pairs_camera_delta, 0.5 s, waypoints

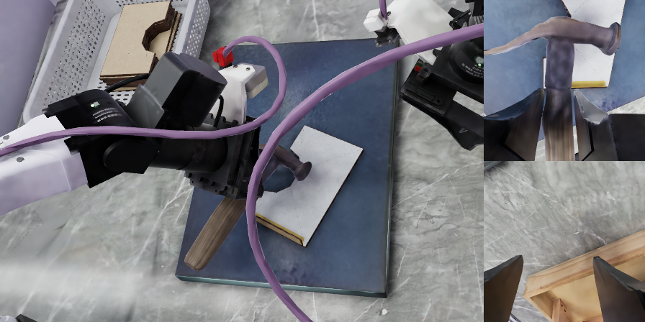R 271 -56 618, 4 33 94, 53 -81 26, 72. L 8 27 712, 61 8 79, 75 24 -61, 30. Camera 717, -30 -45 -84

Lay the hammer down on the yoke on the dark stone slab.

R: position x=+0 y=+0 z=+0 grip=+1 | L: position x=+52 y=-30 z=-8 rotation rx=+1.3 ry=-1.7 rz=-10.0 grip=-30
